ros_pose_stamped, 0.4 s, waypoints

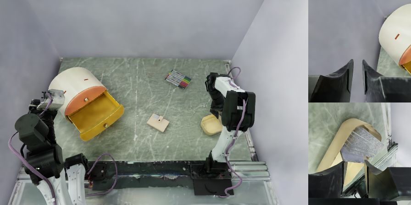R 275 -397 63, -17 -51 -84, -38 -75 54, 36. L 159 402 365, 90 42 -9, 27 -72 -64, 19. Camera -180 10 948, 52 -4 -85, -1 -100 4
right_pose: {position: {x: 0.2753, y: -0.3966, z: 0.0632}, orientation: {x: 0.935, y: -0.213, z: -0.029, w: 0.282}}
right_gripper: {position: 0.0356}
left_pose: {position: {x: 0.1592, y: 0.4017, z: 0.3653}, orientation: {x: -0.732, y: 0.097, z: -0.567, w: 0.364}}
left_gripper: {position: 0.0185}

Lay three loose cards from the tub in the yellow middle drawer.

right_pose: {position: {x: 0.2764, y: -0.3974, z: 0.0591}, orientation: {x: 0.936, y: -0.211, z: -0.029, w: 0.279}}
left_pose: {position: {x: 0.1593, y: 0.4017, z: 0.3647}, orientation: {x: -0.733, y: 0.096, z: -0.565, w: 0.365}}
left_gripper: {position: 0.0197}
